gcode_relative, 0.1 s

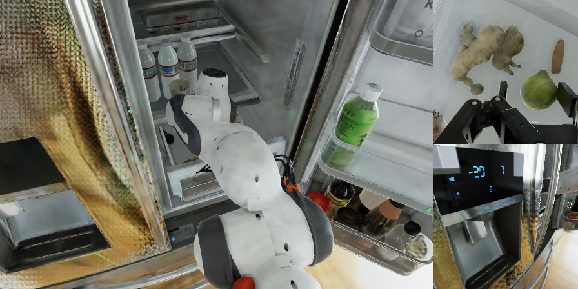R 754 -21 43, -2 16 -99, 88 47 6, 60. Camera 132 108 817, 64 -20 -74, -28 -96 1

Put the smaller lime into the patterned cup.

G91 G1 X0.6 Y0.1 Z-1.9 A0.0 B0.0 C0.0 S59.8
